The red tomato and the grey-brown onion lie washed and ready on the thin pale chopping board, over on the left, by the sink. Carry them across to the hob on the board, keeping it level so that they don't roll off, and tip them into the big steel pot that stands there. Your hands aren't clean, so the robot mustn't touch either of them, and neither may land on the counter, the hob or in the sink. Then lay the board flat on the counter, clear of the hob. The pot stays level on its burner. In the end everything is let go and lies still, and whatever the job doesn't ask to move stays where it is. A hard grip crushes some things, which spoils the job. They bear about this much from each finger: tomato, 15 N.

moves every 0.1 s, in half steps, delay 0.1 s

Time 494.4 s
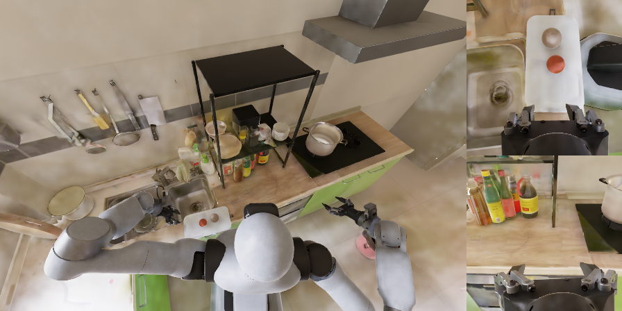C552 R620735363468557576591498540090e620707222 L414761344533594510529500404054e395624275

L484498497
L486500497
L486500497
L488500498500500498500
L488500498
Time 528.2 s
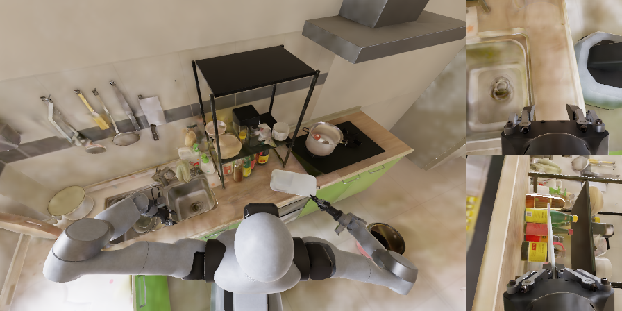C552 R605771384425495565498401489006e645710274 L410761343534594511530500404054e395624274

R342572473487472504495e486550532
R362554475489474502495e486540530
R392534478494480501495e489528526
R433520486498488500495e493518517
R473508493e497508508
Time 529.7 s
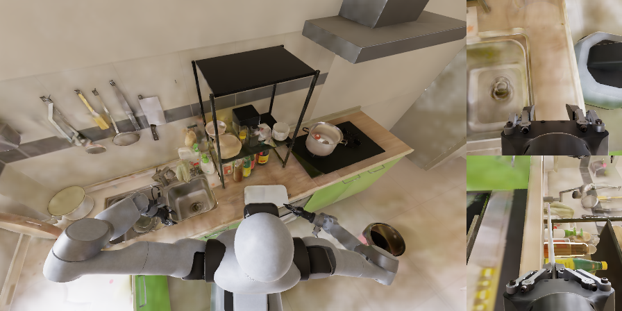C552 R570788378412499547500400498006e642721281 L410761343534594511530500404054e395624274

R502516500
R500510502e501498518
R500508502e502494521
R502506500500498500522
R502504500500500500522
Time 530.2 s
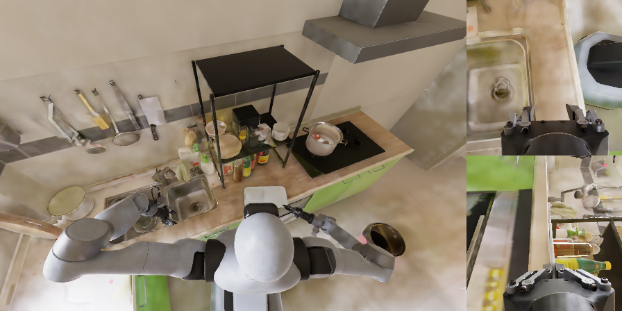C552 R570791378412498547501400498007e641723283 L410761343534594511530500404054e395624274

R500504500498500500535
R500506498498500500523
R510500492498500498540e508482510
R519494487498500498540e512472510
R523490486500498498537
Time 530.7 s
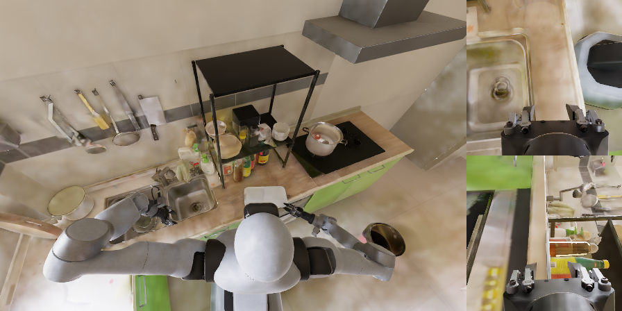C552 R572790377412498548501400498061e642721284 L410761343534594511530500404054e395624274

R519490487500498500520
R523492486498500498508
R523492486
R521490486
R521488488
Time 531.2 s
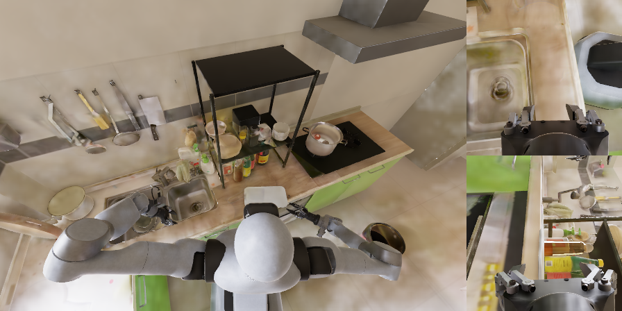C552 R577786374412498547501400498089e645715284 L410761343534594511530500404054e395624274

R523488488e509470508
R523486488e508470510
R523490486
R521490488
R512498490
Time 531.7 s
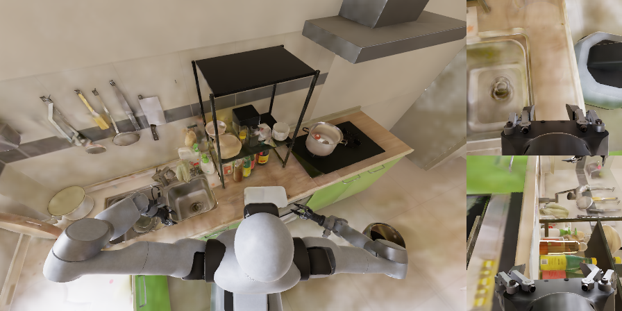C552 R583782372412498547501400498089e647709284 L410761343534594511530500404054e395624274

R503504494
R501504496
R500504498
R500504498
R500504498
R500504498
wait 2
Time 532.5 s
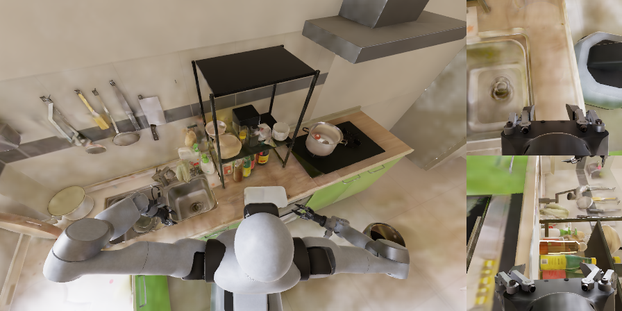C552 R584782371412499547501400498089e647707284 L410761343534594511530500404054e395624274

hold
hold
hold
hold
hold
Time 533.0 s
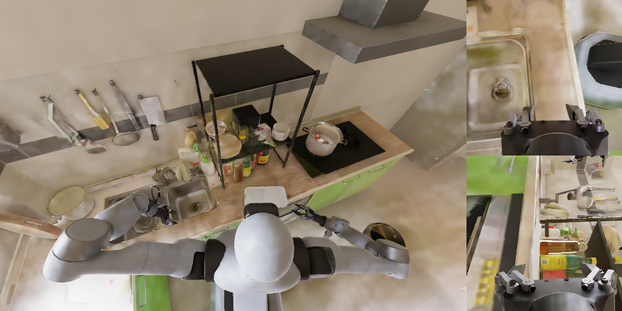C552 R584782371412499547500400498089e647707284 L410761343534594511530500404054e395624274

hold
hold
hold
hold
hold
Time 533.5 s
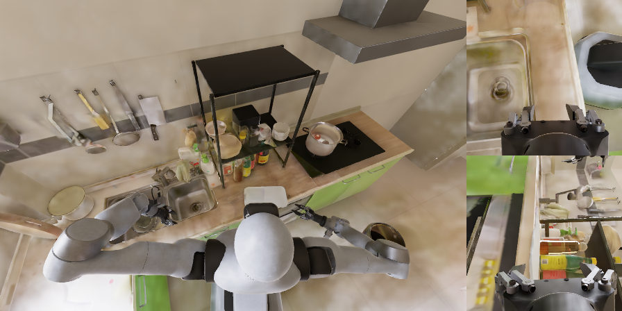C552 R584782371412499547500400498089e647707284 L410761343534594511530500404054e395624274

done
